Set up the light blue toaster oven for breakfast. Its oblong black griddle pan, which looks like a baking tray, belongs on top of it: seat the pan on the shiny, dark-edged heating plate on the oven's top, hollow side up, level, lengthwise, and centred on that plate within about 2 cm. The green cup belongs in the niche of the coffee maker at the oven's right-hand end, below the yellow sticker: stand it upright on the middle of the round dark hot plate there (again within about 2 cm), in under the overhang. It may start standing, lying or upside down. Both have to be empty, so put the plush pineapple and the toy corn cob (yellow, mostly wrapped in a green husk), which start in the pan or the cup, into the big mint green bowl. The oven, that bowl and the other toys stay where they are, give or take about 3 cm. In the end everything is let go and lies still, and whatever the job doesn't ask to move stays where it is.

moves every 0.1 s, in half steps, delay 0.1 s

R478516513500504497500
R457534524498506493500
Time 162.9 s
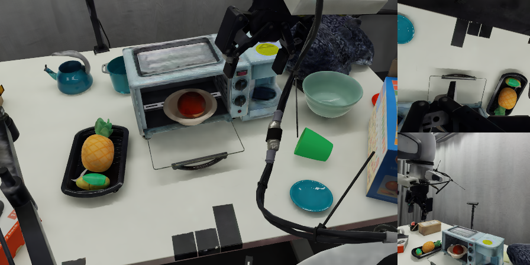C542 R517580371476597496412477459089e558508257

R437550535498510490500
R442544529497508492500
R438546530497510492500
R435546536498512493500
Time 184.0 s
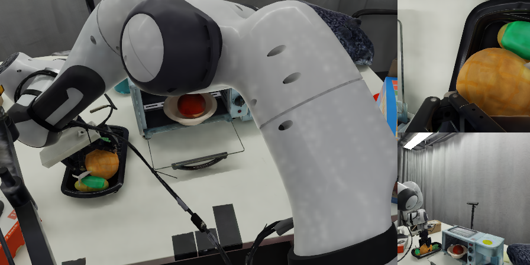C542 R432672407535593506412535467072e501552350

hold
hold
R500468500
R501432501
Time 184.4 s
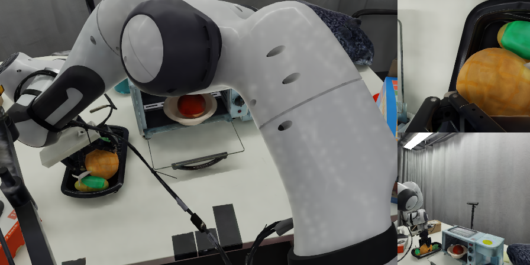C542 R432672407535593505412535467072e501552350

R506398500
R510370498
R514392496
R517424496
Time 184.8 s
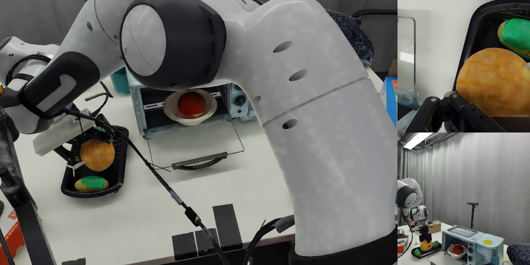C542 R431662408535594505412534467072e502549349

R519462493
R521484489
R521490489
R519488490
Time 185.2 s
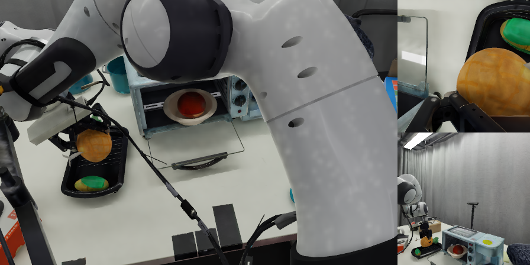C542 R431657408535594505412535467072e503545347

R517486493
R512484495
R507488495
R503494497
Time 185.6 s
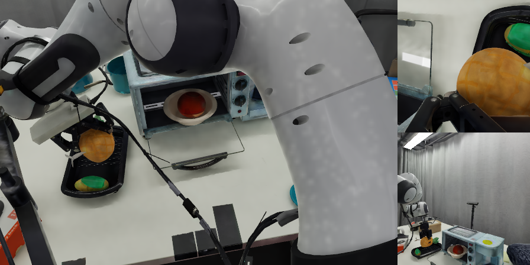C542 R433656407535594505412535467072e504544347

hold
R496504502
R496506504
R495504506
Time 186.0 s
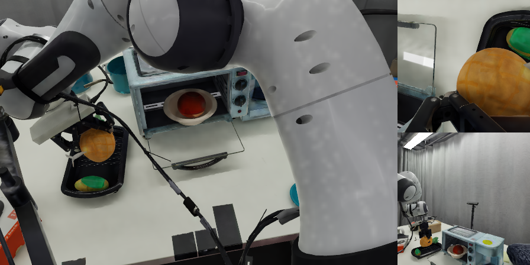C542 R434655407536593505413535466072e505542347

R495504506
R495504506
R496504504
R496504504
R499504504
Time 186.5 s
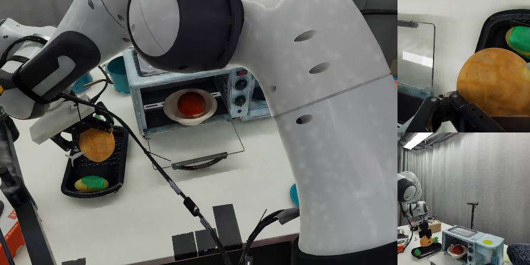C542 R433655407535594505412535466071e505542347

R499504504
R518494483492500509490
R535482461485498516490
R552470442479498524490
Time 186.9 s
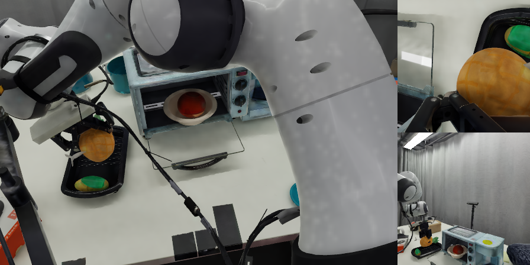C542 R433655407533594504412533467071e507541347

R571454430476496524490
R582444423477496522490
R588444417478496521490
R573454428484496515490
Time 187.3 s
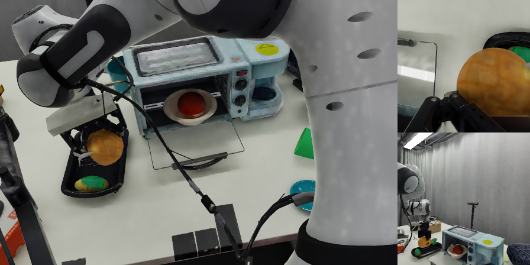C542 R440652400521598494408517465071e518532347

R577458432486498512490
R579458433486500512490
R584456433486502512490
R574460448489500509490
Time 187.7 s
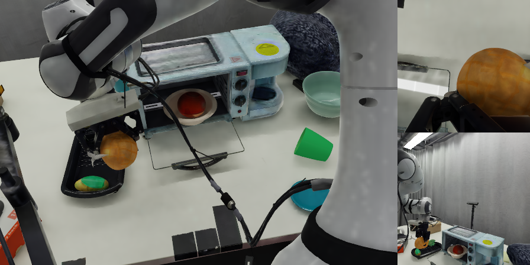C542 R451647391513598484406507466071e529522341

R578460458493502507490
R583460462493504507490
R590460463493504507490
R578464470496502504490
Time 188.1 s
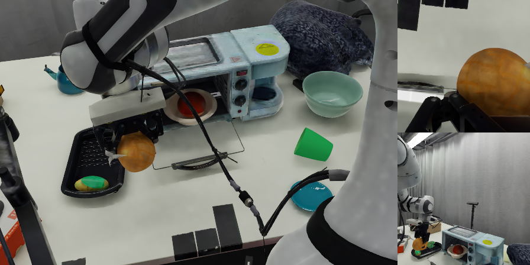C542 R463643386509597479405502469071e535515334

R580466480500504503490
R581468487500506503490
R589468491500508503490
R573470493
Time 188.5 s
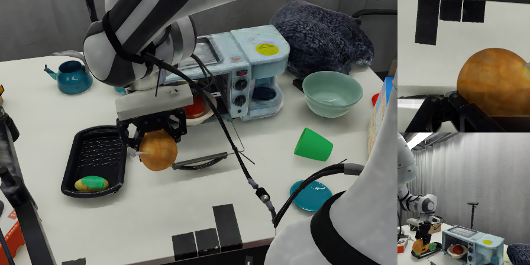C542 R475641385507597477403501474071e538510326

R575472500503506500490
R575474506507508498490
R584474511507510498490
R571476510506506500490
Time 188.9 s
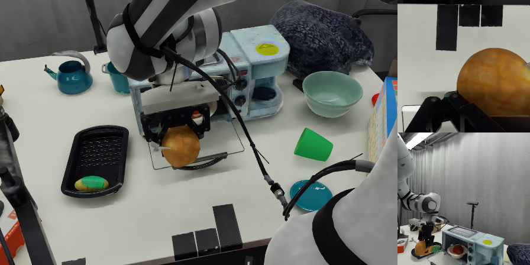C542 R487639387507597478402503480071e539507320

R573476515507508498490
R573476520508508497490
R579478525510510495490
R565478521510508495490
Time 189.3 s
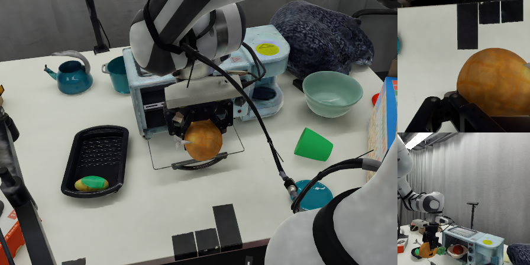C542 R499638391508598480401506487071e540505315

R569480525511508494490
R574480529512508492490
R584482535514510488490
R571482529512508489490
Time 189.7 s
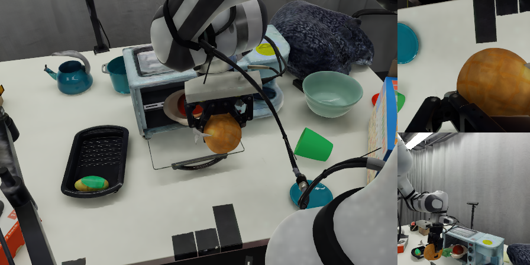C542 R509637394510598483401509493071e540504313

R571484532514510488490
R573484536518512486490
R582484541519514485490
R568484532516512488490
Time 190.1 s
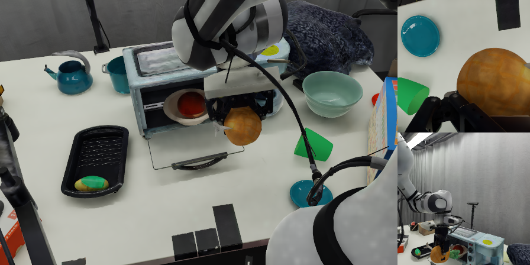C542 R522636401515598489401515501071e542504312

R568484535516512488490
R571484537519514485490
R579484544520514483490
R566486535518512486490
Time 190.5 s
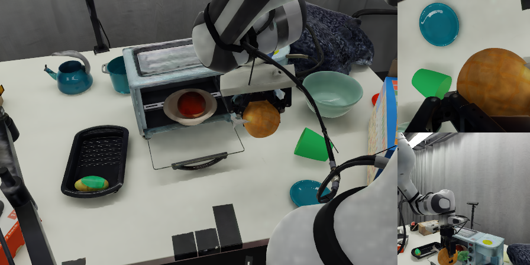C542 R531636406519598495402520509071e543504312

R566486538519512488490
R569488543519514488490
R576490550522514487490
R562492542518512489490
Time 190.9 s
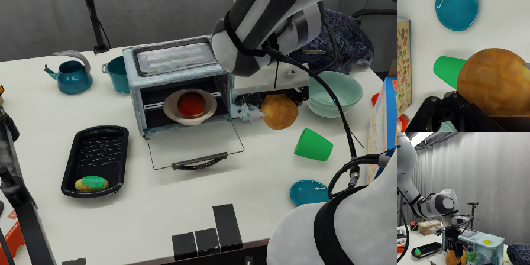C542 R542634412526597503405525518071e545504313

R562496545519512490490
R562498550521512489490
R568498559523514489490
R557500551518510492490
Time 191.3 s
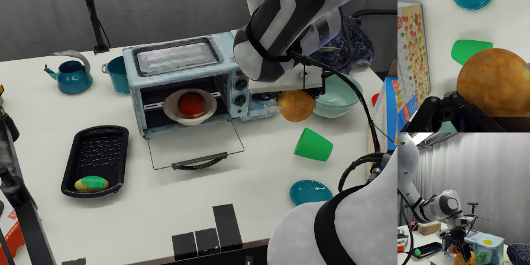C542 R555634419533594512409529529071e547504314

R557500559518510492490
R560498568521512492490
R568498577524512492490
R556500566518510495490
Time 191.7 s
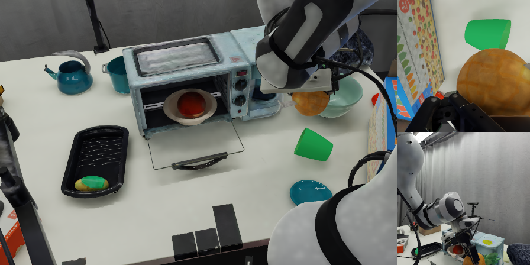C542 R564633425539590519412530538071e550506317

R556504569520510496490
R558504576521510495490
R564504584525510493490
R552504574520508496490
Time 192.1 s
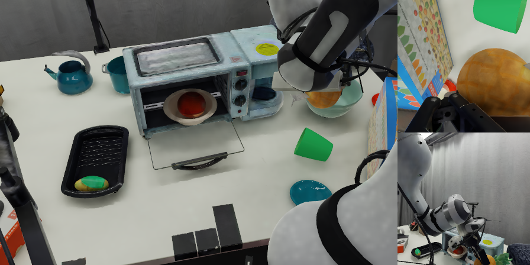C542 R574634433543586526415528545071e554508322

R551508578521508497490
R551508586521508497490
R557508595524508497490
R546508584520506496490
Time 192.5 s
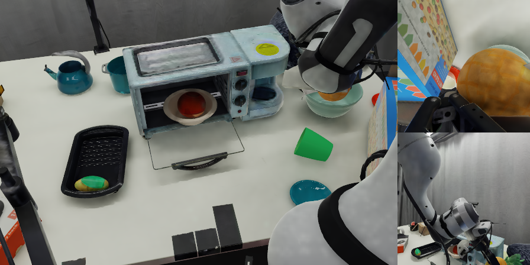C542 R582635442545583533418524552071e558511327

R542512588520506499490
R538514596521504500490
R539514603523504502490
R535514593518504500490
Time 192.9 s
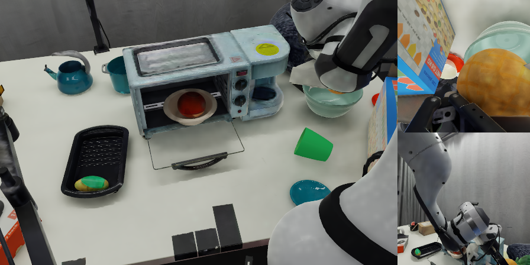C542 R588636452546579540420518557071e562516334

R526516588517502502490
R517514583516502501490
R513512576514500502490
R511510569513500501490
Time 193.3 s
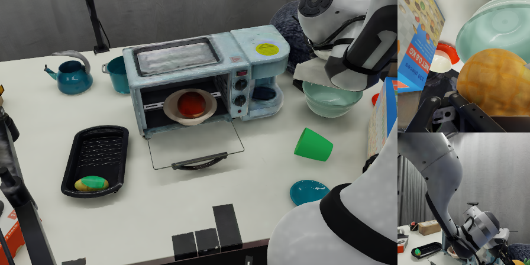C542 R592639461545577545421512560071e565521339

R509508562510500501490
R509504553508500500490
R507502549508500500490
R507502544507498498490
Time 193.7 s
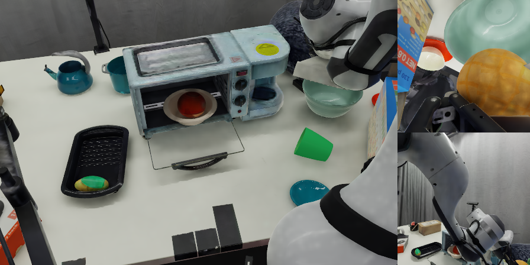C542 R593640466544576547421509561071e566524343

R508502542507498498490
R506502541507498498490
R506500538507500498490
R504500531
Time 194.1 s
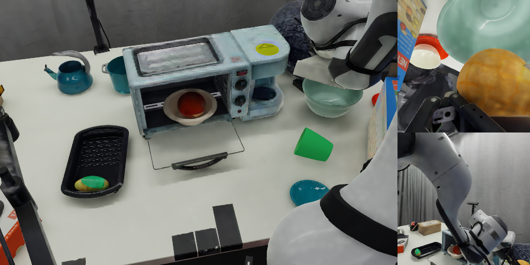C542 R593641469544576549421507561071e567526344

R503498527
R503496524
R503496521
R504496520
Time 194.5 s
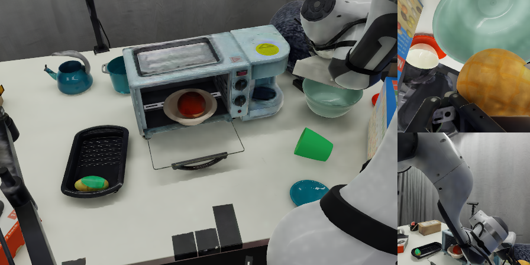C542 R593641470544575549421506561071e567527345

R502498515
R501500511
R500500506
hold
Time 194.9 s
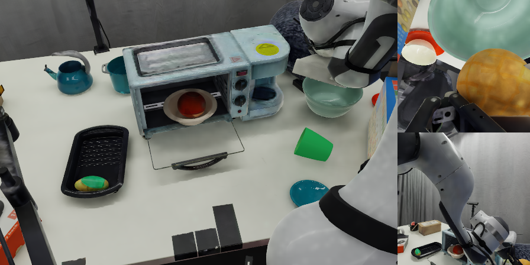C542 R594641472544574550421506561071e567528346

hold
hold
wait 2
R501528499
R503558500
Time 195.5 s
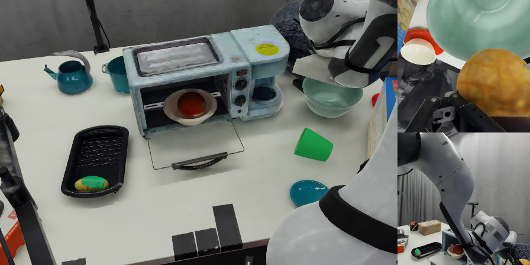C542 R594641473545574550421506561071e567529347

R501560501
R500572506
R500568508
R501564511503500503490
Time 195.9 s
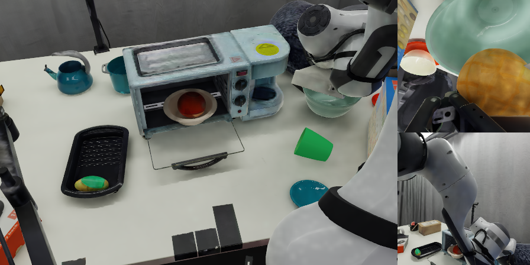C542 R594651471545574550421507561071e568533350

R501544511
R501538511
R499530510
R499528510
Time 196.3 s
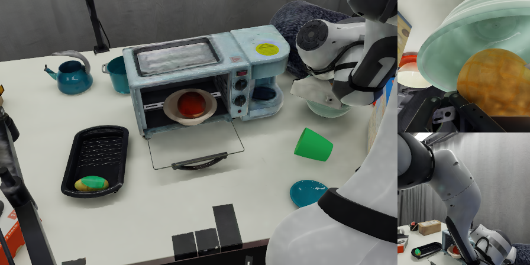C542 R595658472545574550421506561071e568537353

R499526507
R499524507
R499522507
R499522507
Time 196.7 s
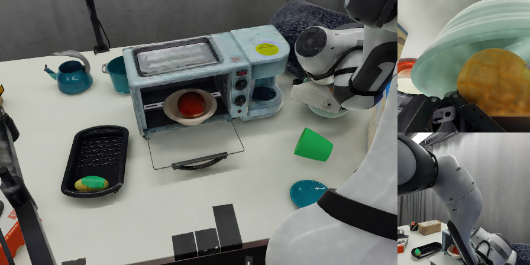C542 R595661472545574550421506561071e569539354

R497520506
R499516504
R499510504
R499506504
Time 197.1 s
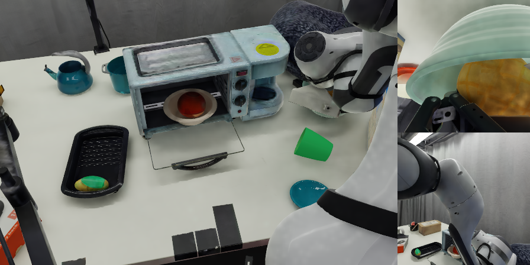C542 R595664473545574550421506561071e569541356

R499502504
R499500504
R497500503
hold
hold
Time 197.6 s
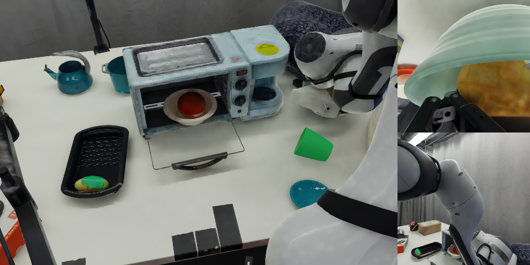C542 R595664473544574551421506561071e569541356

hold
hold
hold
R500500500500502500518
R500500500500502500518
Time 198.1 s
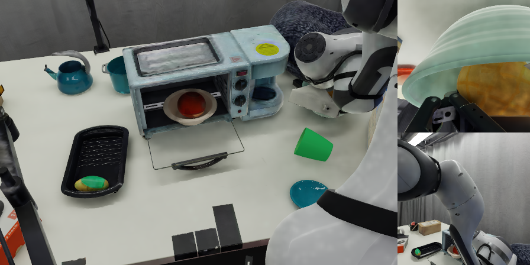C542 R594664473544574551421505561071e569542356

R500500500500502500518
R501500499500502500511
hold
hold
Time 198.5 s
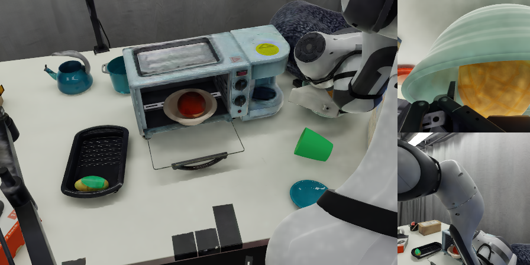C542 R594664473544574551421505561089e569541356

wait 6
R489472485
R479446473
R471418458
R466398442
R470390425
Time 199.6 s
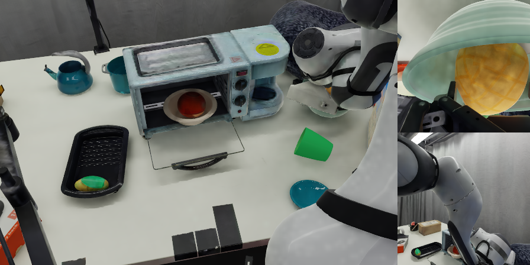C542 R592660473544574551421504562088e567538354

R477392415
R485422424494498497500
R490450440494498497500
R495476455494498497500
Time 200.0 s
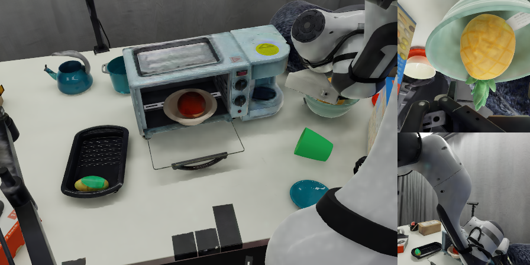C542 R589646467544573552422503562088e564527347

R498490466494498497500
R500494473494498497500
R500492479
R502488483
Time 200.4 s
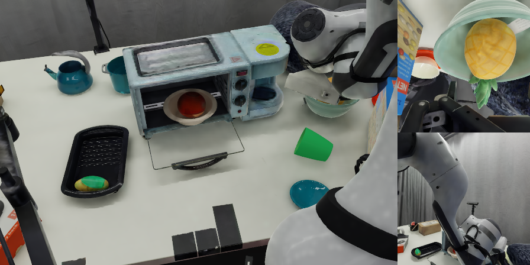C542 R589646463544574551422504562088e563525344

R499488489
R500492494
R499496499
hold
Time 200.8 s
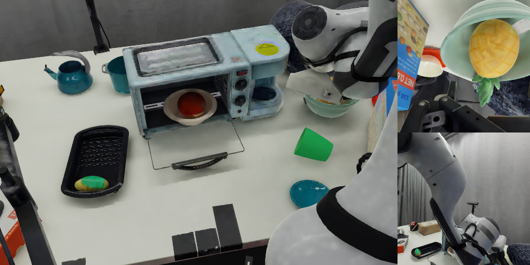C542 R589644462545574551421506562088e563523343

R499504501
R500504503
R500504503
R502502504
R500502503
R500502503
R499502504
R499502504
R489500477499504504465
R476498449496508507465
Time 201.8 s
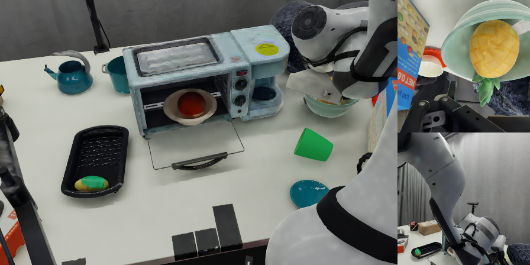C542 R589644461545574550421506562087e563523342

R466494421495512509467
R470486425495510506477
R463480421496512504486
R453478420496514504495
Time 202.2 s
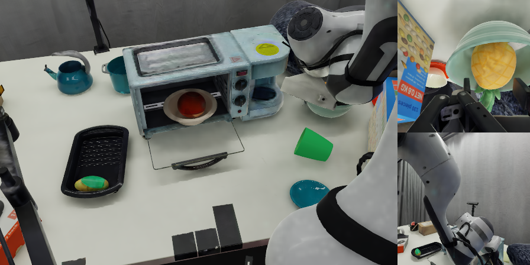C542 R584645454543577546424504564055e562520339

R442480415495516506500
R451482429496514504500
R445482432496514504500
R438484434496516504500
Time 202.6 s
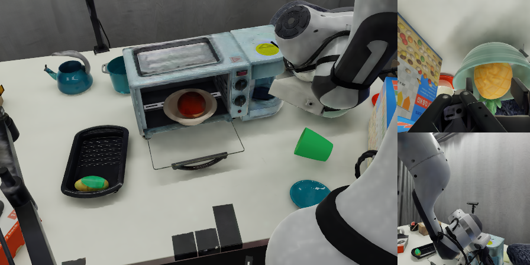C542 R576645443543581540428504569052e558515333

R428486433495516506500
R440484447496514504500
R436484451495514503500
R434484451495514503500
